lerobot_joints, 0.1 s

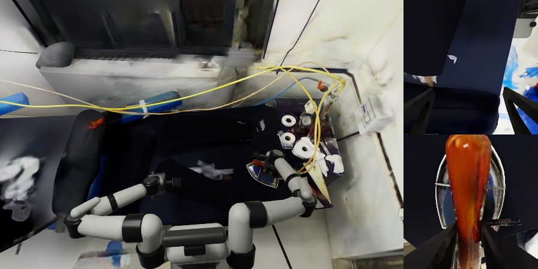R joints -41 67 -53 -89 1 31 -60, 417 -416 102, -2 0 -100, 91 -42 -2, 32. L joints -54 73 -75 -141 -6 58 -57, 299 182 179, -2 0 -100, -100 -1 2, 89. Camera -97 -33 1386, 51 -1 -86, -7 -100 -2
{"right_j1.pos": -41.2, "right_j2.pos": 67.3, "right_j3.pos": -53.1, "right_j4.pos": -89.5, "right_j5.pos": 0.6, "right_j6.pos": 31.4, "right_j7.pos": -59.8, "right_grip.pos": 35, "left_j1.pos": -53.9, "left_j2.pos": 72.7, "left_j3.pos": -74.9, "left_j4.pos": -140.8, "left_j5.pos": -5.7, "left_j6.pos": 58.2, "left_j7.pos": -57.3, "left_grip.pos": 99}

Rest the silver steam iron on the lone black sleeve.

{"right_j1.pos": -44.7, "right_j2.pos": 70.5, "right_j3.pos": -54.9, "right_j4.pos": -95.6, "right_j5.pos": 1.7, "right_j6.pos": 32.8, "right_j7.pos": -60.6, "right_grip.pos": 0, "left_j1.pos": -53.9, "left_j2.pos": 72.7, "left_j3.pos": -74.9, "left_j4.pos": -140.8, "left_j5.pos": -5.7, "left_j6.pos": 58.2, "left_j7.pos": -57.3, "left_grip.pos": 99}
